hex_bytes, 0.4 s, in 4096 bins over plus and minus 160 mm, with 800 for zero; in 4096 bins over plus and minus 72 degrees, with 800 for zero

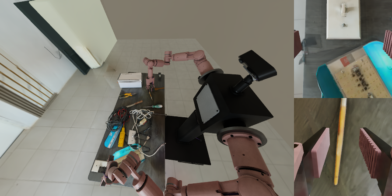R 36 784 697, 2 100 -7, -93 -1 -36, 32. L -268 739 -13, -50 86 6, 11 0 99, 80. Camera 865, 0 80 60, 100 0 0

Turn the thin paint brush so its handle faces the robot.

7487CB8767F37EB87197F800800800800800800000
